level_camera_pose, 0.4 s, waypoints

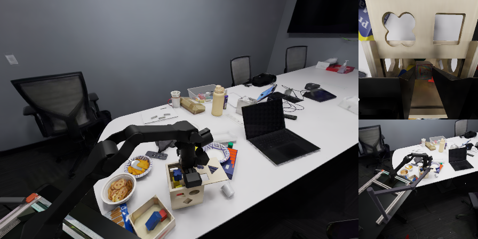R 16 545 401, 0 100 0, 20 0 -98, 27. Camera 667, -2 54 84, 100 4 0
R504636350500600500520500402027

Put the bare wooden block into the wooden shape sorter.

R504644350501600501520501402023
